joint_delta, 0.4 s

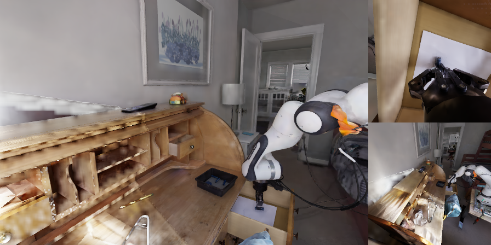R joints -1 58 -16 -101 32 154 -72, 577 -197 -135, -1 -1 -100, -56 83 0, 14. Camera 167 679 543, 75 -63 -21, -64 -76 -1

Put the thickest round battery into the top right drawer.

R500495500497515499481486
